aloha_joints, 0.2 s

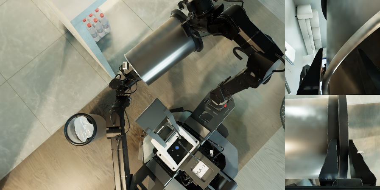R joints -5 72 -97 58 -13 -1, 320 -392 763, 51 -27 -82, -18 -96 21, 11. L joints -43 162 -121 -59 -61 -83, 355 -196 535, -19 -95 25, 3 25 97, 42. Camera 183 26 1405, 10 -11 -99, -73 -68 0
[-0.743, 2.821, -2.105, -1.032, -1.070, -1.440, 0.42, -0.089, 1.251, -1.685, 1.020, -0.225, -0.010, 0.11]

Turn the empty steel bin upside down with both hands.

[-0.735, 2.827, -2.088, -1.019, -1.068, -1.432, 0.42, -0.087, 1.239, -1.675, 1.003, -0.229, -0.012, 0.00]
